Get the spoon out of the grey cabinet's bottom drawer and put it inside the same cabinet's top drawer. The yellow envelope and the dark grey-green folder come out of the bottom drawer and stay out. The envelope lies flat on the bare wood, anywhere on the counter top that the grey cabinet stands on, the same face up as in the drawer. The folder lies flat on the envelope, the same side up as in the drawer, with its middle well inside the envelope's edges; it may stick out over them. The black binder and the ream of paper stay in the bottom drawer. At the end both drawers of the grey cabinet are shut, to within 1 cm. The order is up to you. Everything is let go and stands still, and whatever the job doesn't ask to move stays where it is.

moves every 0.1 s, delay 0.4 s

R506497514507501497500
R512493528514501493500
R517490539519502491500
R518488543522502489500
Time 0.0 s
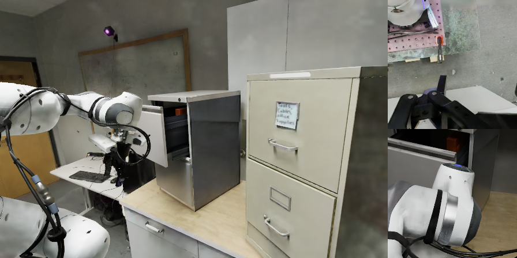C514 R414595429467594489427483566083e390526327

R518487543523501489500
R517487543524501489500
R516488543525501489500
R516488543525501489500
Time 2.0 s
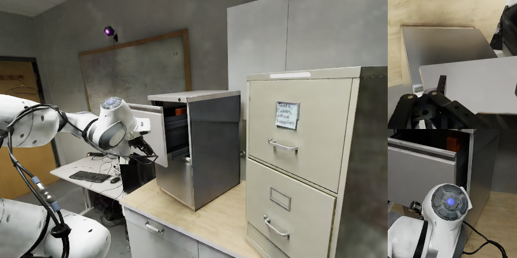C514 R436582478507575566421464549083e390526326

R504497511506500497500
R504497509505500498500
R502498506504499499500
R501498504
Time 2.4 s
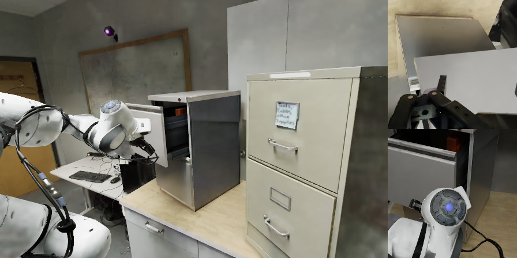C514 R437582481509570570420463547083e391525328

R501498502
R502498501
R502498501
R502499501
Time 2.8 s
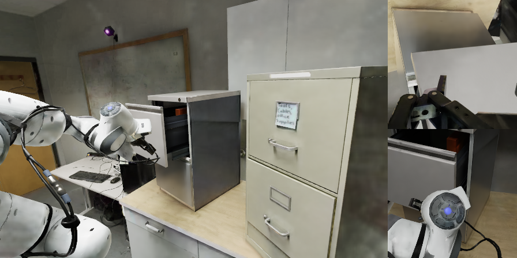C514 R438581483510568573419463546083e393524329

hold
hold
hold
hold
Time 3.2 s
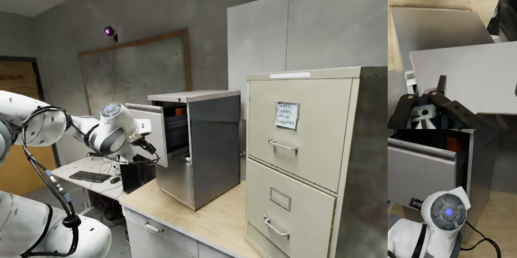C514 R438581484510567573419463545083e393524329

hold
R505507504499496500500
R510515508500493500500
R512517511500492500500
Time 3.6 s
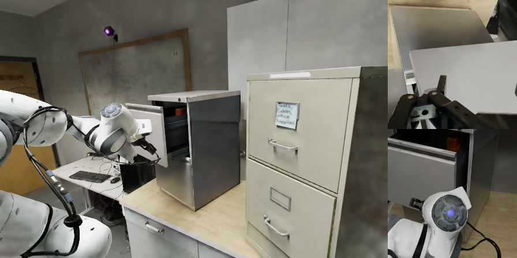C514 R438581484510567574419462545083e394524329

R512518512499492500500
R509512511499493500500
R506504510499494500500
R505497509500495500500
R504495509500495500500
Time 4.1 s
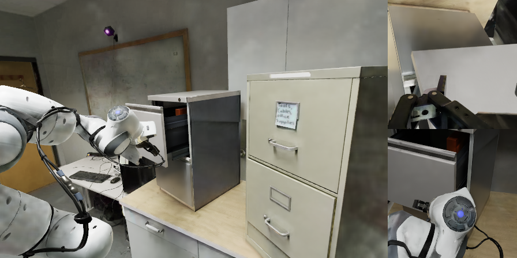C514 R440583485506566575416462540083e399522330

R504495508500495500500
R503496508499495501500
R503496508499495501500
R503496508499495501500
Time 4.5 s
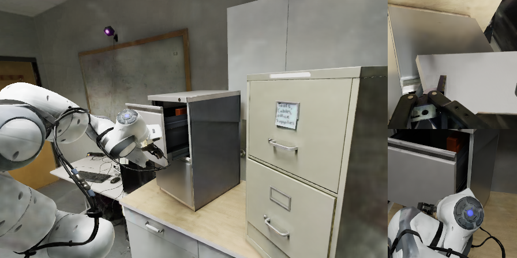C514 R443588486502567574414463535083e406520334

R503496508499494502500
R503496507498494502500
R505496508498493502500
R509496510499492501500
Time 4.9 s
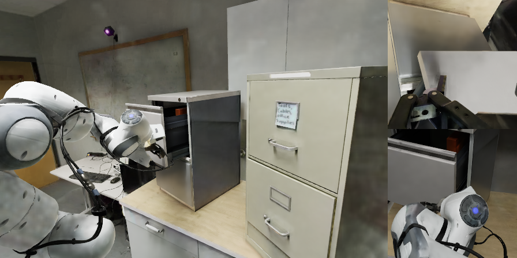C514 R445588487500567574412464532083e408520335

R515496513499489500500
R520497516499487500500
R527497519498484499500
R532498521498482499500
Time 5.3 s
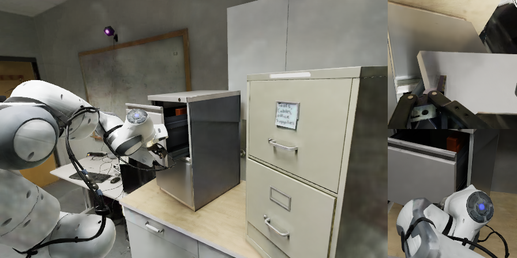C514 R445589488495568573411463527083e411519336

R535499523498481499500
R536499523498482498500
R534500522498484498500
R527499519498490497500
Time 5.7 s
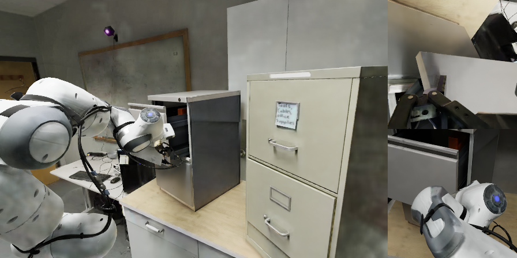C514 R448589489484568571408463514083e417519338

R524499517498492497500
R521498515499492498500
R519497513499492499500
R519496512499493499500
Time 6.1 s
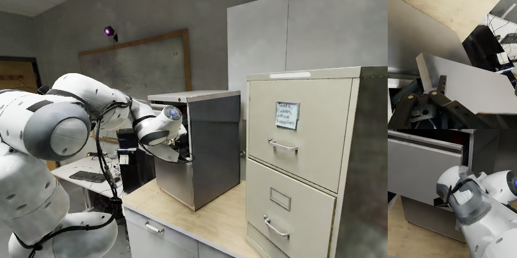C514 R454590493471569566407463498083e422517347

R519496512499493499500
R518497512499493498500
R518497512499494498500
R516497511499496498500
